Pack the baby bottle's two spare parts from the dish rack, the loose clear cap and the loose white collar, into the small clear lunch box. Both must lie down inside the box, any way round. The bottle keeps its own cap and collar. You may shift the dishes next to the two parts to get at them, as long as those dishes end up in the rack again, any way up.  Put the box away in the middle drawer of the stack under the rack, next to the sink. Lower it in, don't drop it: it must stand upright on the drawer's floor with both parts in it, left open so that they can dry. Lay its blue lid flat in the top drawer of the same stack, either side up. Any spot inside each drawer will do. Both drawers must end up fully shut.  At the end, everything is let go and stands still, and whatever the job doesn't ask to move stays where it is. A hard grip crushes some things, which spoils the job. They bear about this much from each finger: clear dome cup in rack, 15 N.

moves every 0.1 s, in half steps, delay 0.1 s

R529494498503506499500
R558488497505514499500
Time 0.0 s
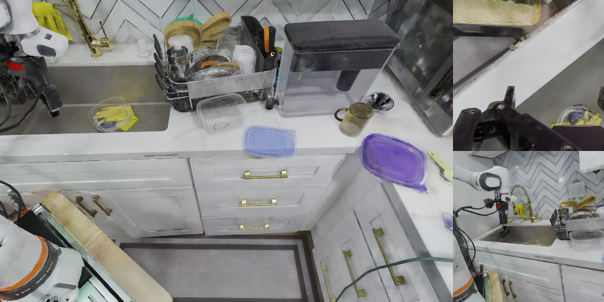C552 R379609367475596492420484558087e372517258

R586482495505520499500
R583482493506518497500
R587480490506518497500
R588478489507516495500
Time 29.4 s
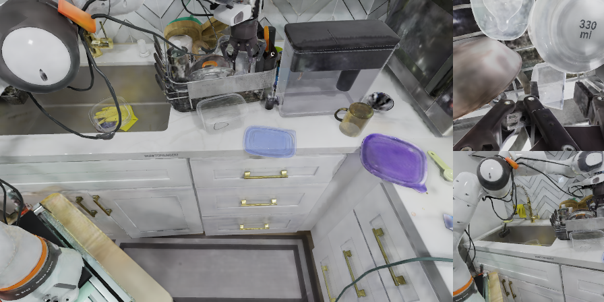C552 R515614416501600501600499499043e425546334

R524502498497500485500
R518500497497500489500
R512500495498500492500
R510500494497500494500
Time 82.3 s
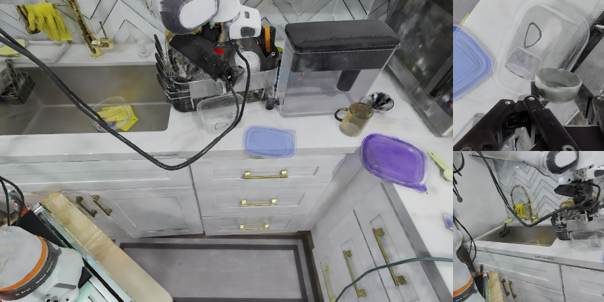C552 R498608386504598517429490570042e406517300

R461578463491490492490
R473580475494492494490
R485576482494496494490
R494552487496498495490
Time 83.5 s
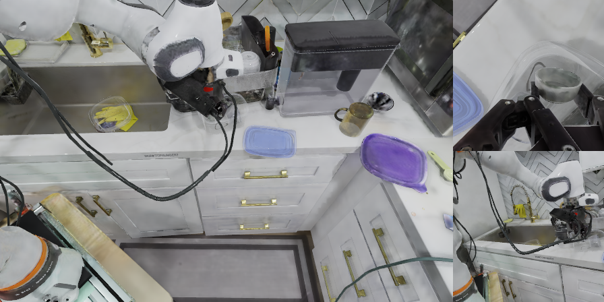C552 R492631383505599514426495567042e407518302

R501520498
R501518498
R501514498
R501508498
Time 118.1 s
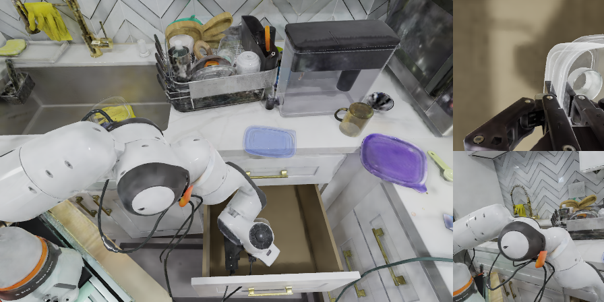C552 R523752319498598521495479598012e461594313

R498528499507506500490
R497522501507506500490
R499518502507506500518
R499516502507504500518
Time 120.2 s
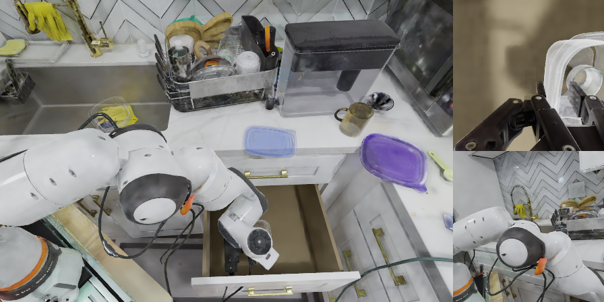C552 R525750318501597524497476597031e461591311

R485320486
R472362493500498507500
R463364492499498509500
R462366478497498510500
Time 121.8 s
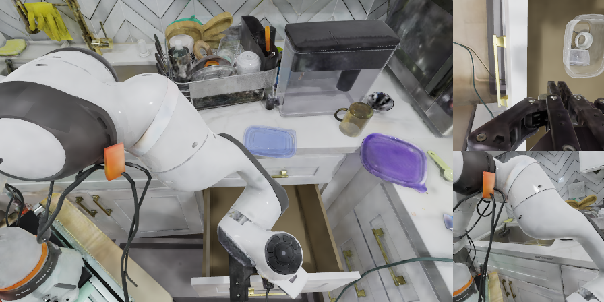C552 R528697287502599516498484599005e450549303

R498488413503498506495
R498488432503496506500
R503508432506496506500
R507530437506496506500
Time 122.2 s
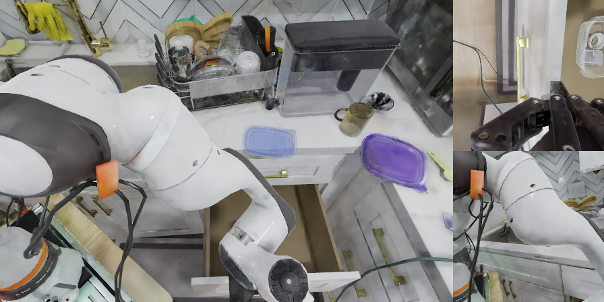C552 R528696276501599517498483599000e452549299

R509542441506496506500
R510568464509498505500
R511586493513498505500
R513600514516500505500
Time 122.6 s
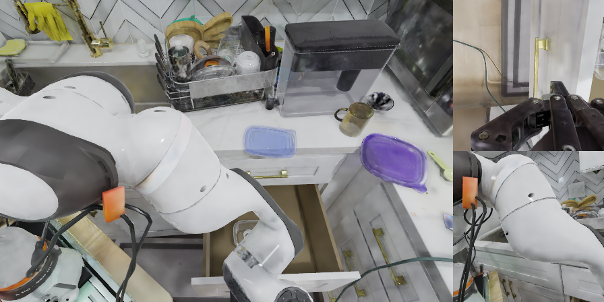C552 R528703269500598519497481598000e456554294

R513578517512500503500
R516550537517500503500
R519524555522500501500
R521508579530500501500
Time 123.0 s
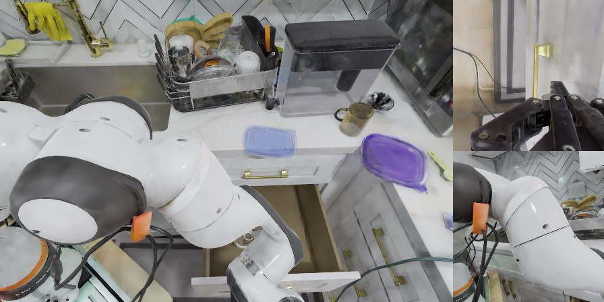C552 R528713274499597524497476597000e460561292

R517500593532500500500
R514500591531500502500
R513500609534500501500
R511500620534500501500
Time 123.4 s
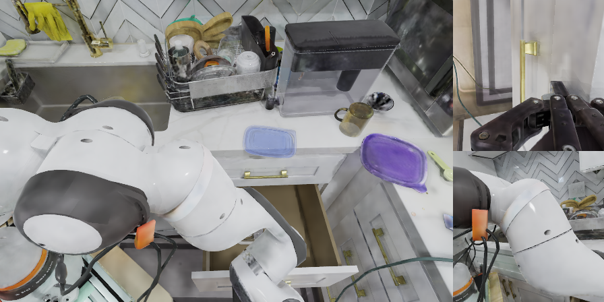C552 R529713282499594534497466594000e461562290

R510500626534500501500
R509500628536500502500
R509500628536500502500
R508502625536500502500
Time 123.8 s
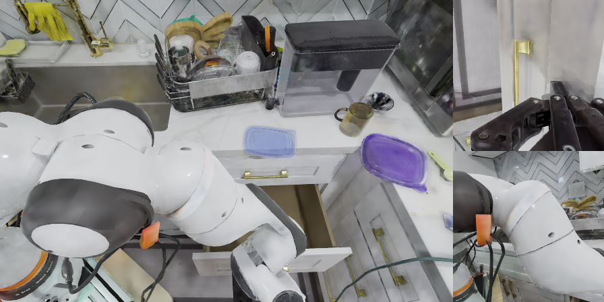C552 R529714298499589546498454589000e461563290

R510502622536498502500
R509502619536498502500
R509502616536500502500
R509502616536500502500
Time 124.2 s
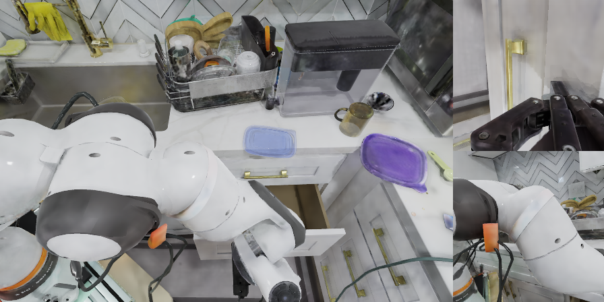C552 R529715314498582558497442582000e462566290

R508502618536500502500
R506502617533500503500
R506502617533500503500
R505502619531500502500
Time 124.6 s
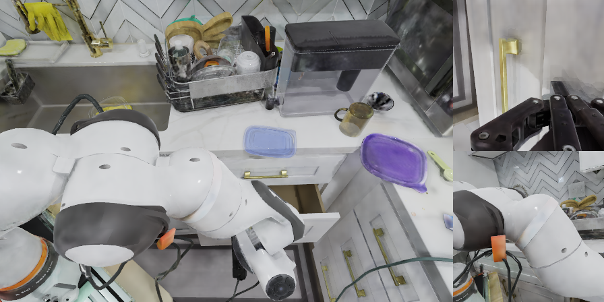C552 R529715328498574568498432574000e464570290

R505502619531498502500
R504502616529498503500
R504502609526498503500
R504502597521500503500
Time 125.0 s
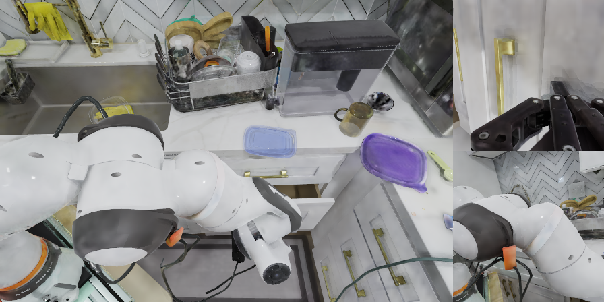C552 R529716343498566575498425566000e465574291

R504502584520500502500
R504500569515500502500
R503500558511500502500
R502500548508498502500
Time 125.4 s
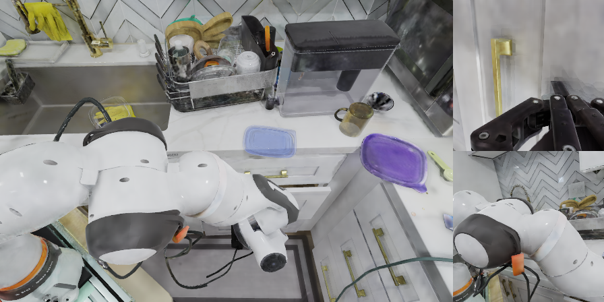C552 R529716353498561579498421561000e465577292

R503500539506498501500
R504500537
R502500536
R502500536
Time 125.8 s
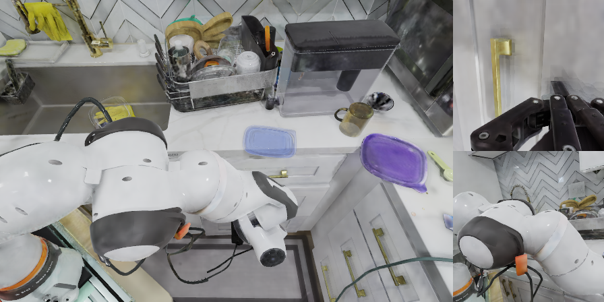C552 R529716356498560580498420560000e465579293

R503500539
R503500534
R503500530
R504500525
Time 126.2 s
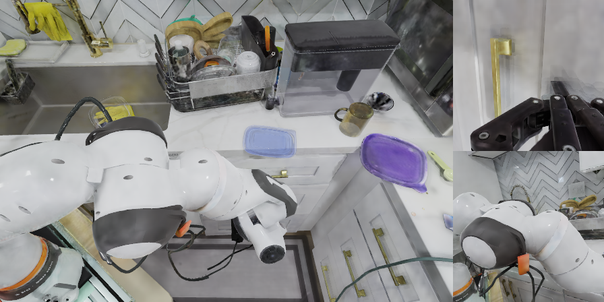C552 R529716359497560580497420560000e465579294

R502500520
R504500516
R504498514
R501498514
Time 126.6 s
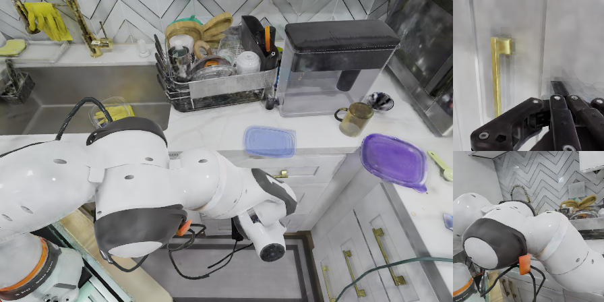C552 R529716359498560580498420560000e465580295

R499498513
R499498513
R499498513
R499498513
R499496513
R499496513
R499496513
R499496513
R499472474
R502448434
R496408416503510495500
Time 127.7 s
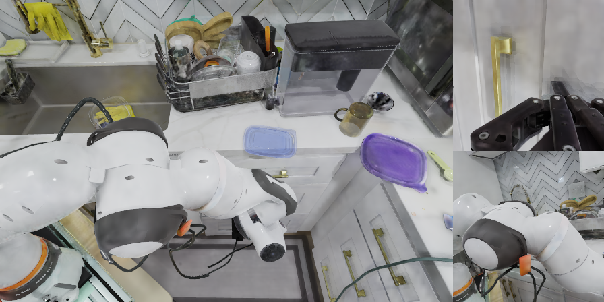C552 R530716359498559580498420559000e465578293

R486372401503520488500
R473388415502516489500
R456374433498522483500
R443368451496528479500
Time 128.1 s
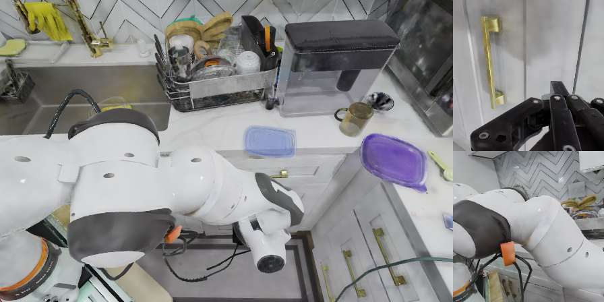C552 R534702351510556582500418557000e462566289

R435354457495534474514
R427344455494536471506
R433380452492526479526
R446402462491522481517
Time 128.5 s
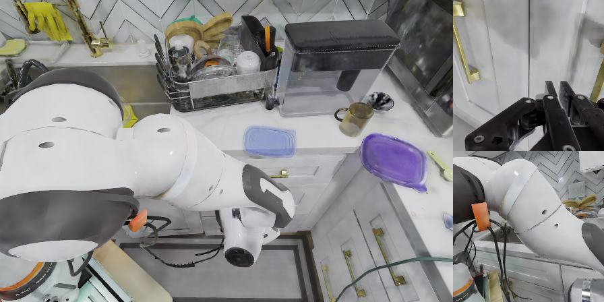C552 R531683351532552579500417555009e454550288

R462420478491522481520
R472446481493518484510
R471468478492510490500
R473484470491502495500
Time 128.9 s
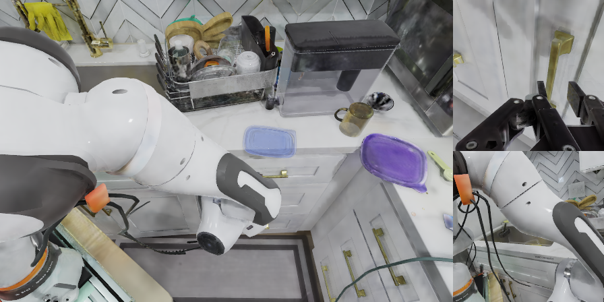C552 R529674352543550575500417556028e448541288

R478492466491500495500
R481494466490500497500
R481494466492500498500
R483492469495500497500
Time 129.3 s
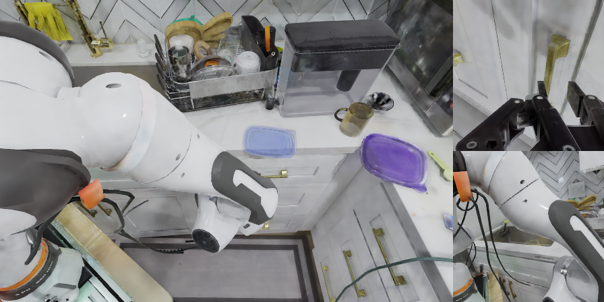C552 R527675351544551574499418557028e447539288

R489490475
R495492485
R499496495
hold
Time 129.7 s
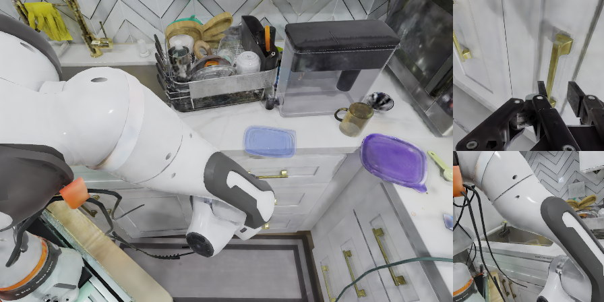C552 R526673347545553573499419559028e445537288

R503502506
R503502506
R503502506
R502504504
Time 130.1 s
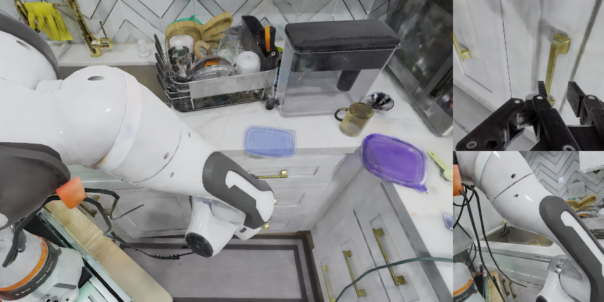C552 R526673348545552573498419559028e444537287

R502506504
R502506501
R502506501
R502506501
R502506501
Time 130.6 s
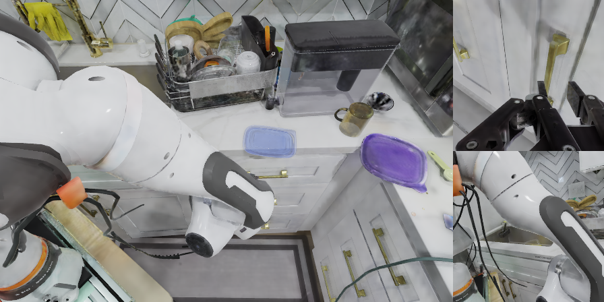C552 R526673348544552573498419558028e445537287

R504504500
R504502500
R506500501
R504500500
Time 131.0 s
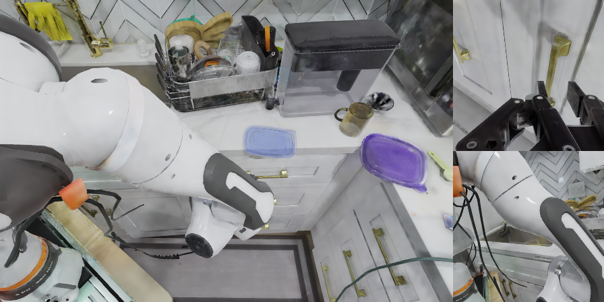C552 R526673348544552573498419558028e445538287

hold
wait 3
R511512518
R521524535
R533536551
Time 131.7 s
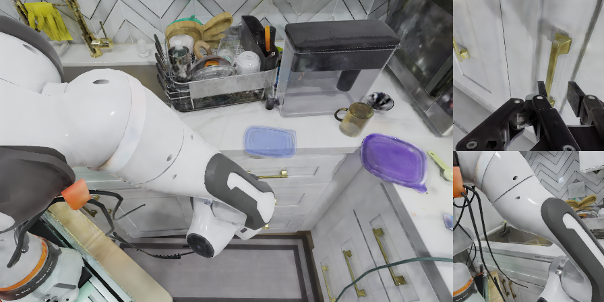C552 R527673349545551573498419558028e446538288

R537546559
R529540542
R519530523
R512518507495502501472
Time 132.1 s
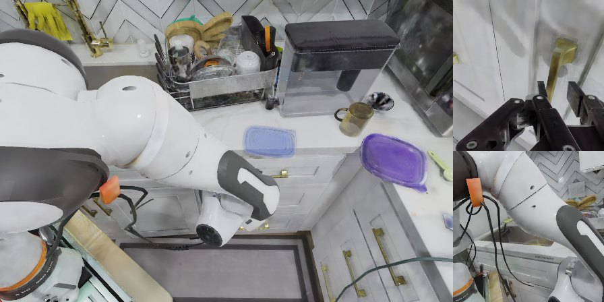C552 R531678357544550574498418557028e450544291

R507508500495502501472
R504502498495502501475
R500500500496500502484
R498502499497500501490
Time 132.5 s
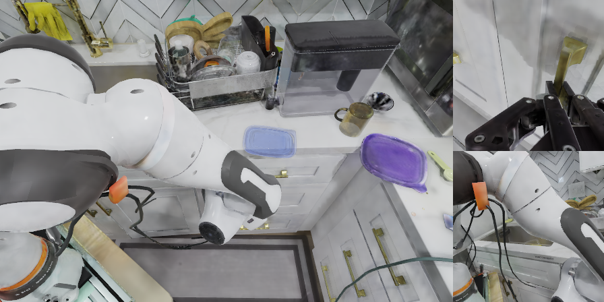C552 R532679357545551573498419558011e451545292

R498502499499500502490
R498502499499500502490
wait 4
R499500469
R501500438
R501500415
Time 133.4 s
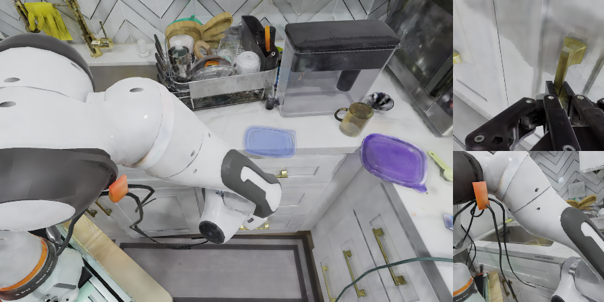C552 R532679357545552573498419558011e451545291

R503500388
R503500368
R503500363
R504500359
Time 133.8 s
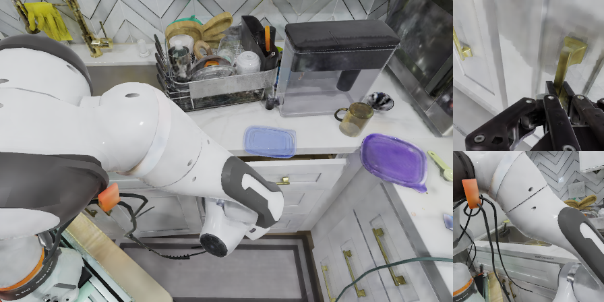C552 R532679346543552573498419559011e450543288

R503500360
R504502370
R503502372
R503502376
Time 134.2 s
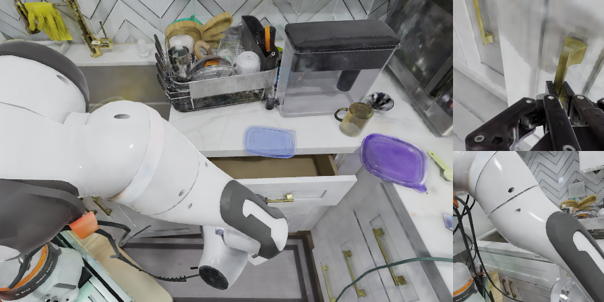C552 R532679330544552573497419559011e449542283

R503502384
R502502409
R502502418
R502502429
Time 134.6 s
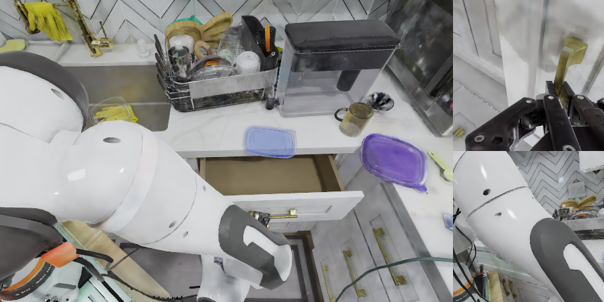C552 R533679318544552573498419559011e449542279

R501502438
R501502443
R501502447
R501502450
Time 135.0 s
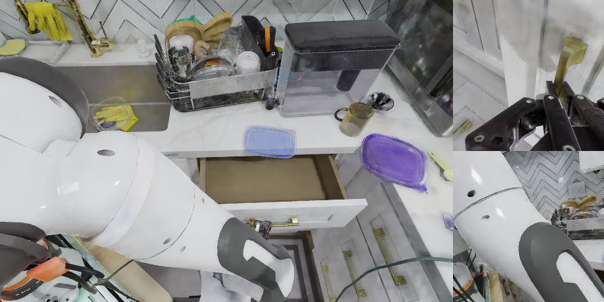C552 R533679312544552573498420559011e449542277

R502502453
R501502454
R500502456
R501502459
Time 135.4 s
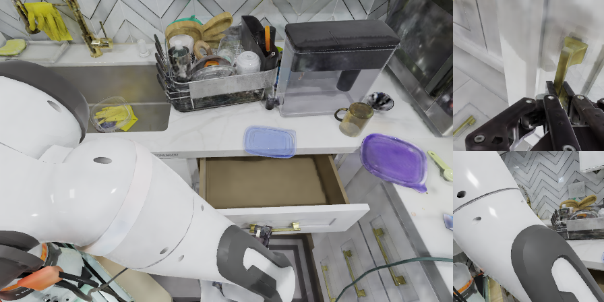C552 R533679309544553572498420560011e449542276

R501502466
R500502472
R500502477503500502518
R500502479503500502518
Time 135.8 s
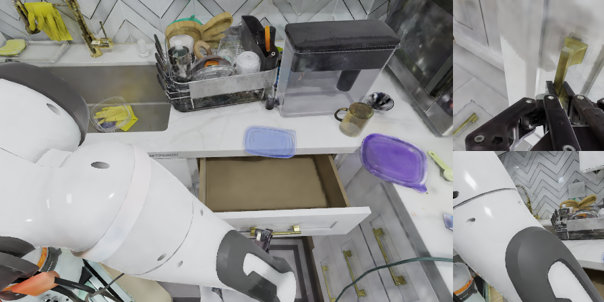C552 R533679307545553572498420560011e449542275

R500502479503500502518
R496500491505498503509
R493498505506498501500
R492500507
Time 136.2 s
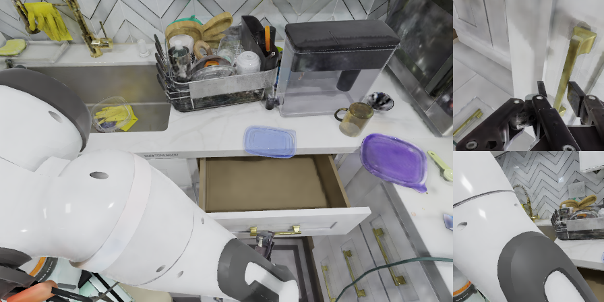C552 R534679304545553572499420560029e449542274

R492500509
R493500508
R493500508
R493500508
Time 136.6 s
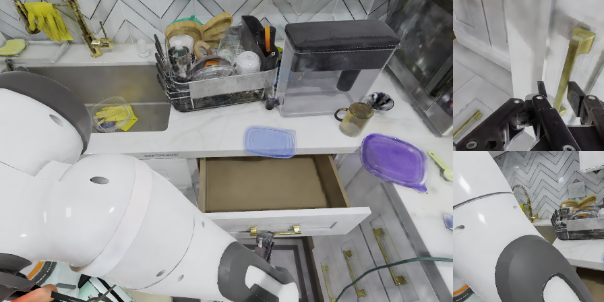C552 R534679304545552573499419559029e449543273

R493500508
R494498506
R496496502
R500494500
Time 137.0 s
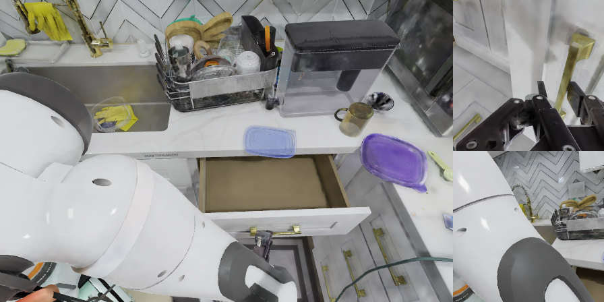C552 R533680305544552573499419558029e449543273

R501494498
R503494499
R503494499
R503494499
R503494499
R503494499
R501494498
R501496498
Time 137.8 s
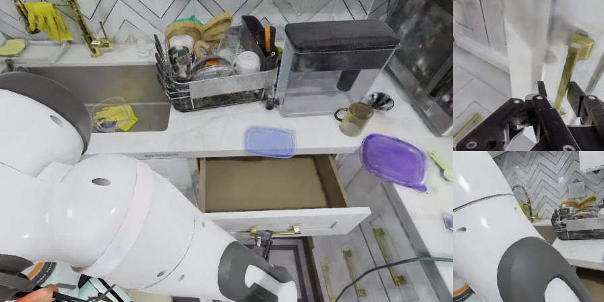C552 R533680305544552573498419558029e449543273

hold
hold
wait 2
R487462483
R477424468
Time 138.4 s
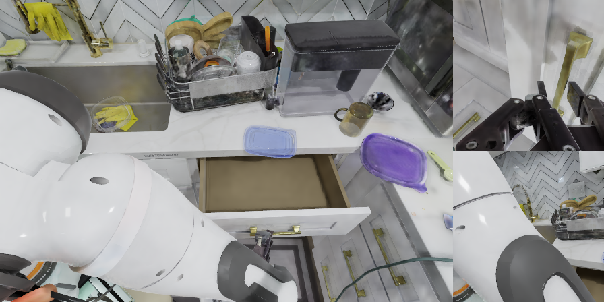C552 R533679305544552573498419558029e447541273

R480380475
R483346490
R487338530503496506500
R484342563504492509500
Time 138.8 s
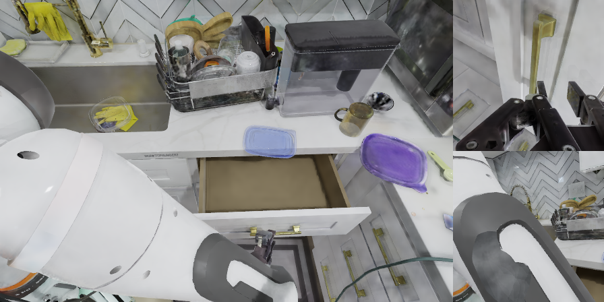C552 R533662301546551573497419558029e439532274

R482380587505488512500
R482416598505486515500
R484446599504484516500
R487472574504488514500
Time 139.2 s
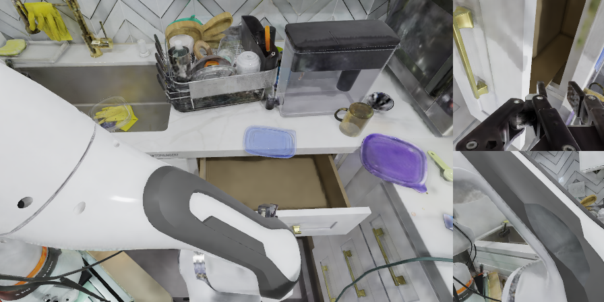C552 R531644314539550578495417556029e429524278

R497480572504486516500
R504480576508482518500
R512478583509478519500
R523480588513472521512
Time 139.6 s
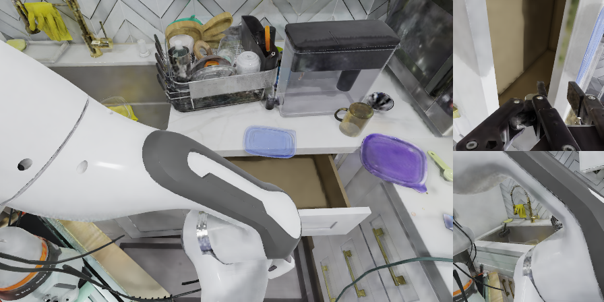C552 R529640325529549582496415552029e428524281

R529490582512470523512
R533502570512472523510
R532514549508480518500
R531516541509482517500
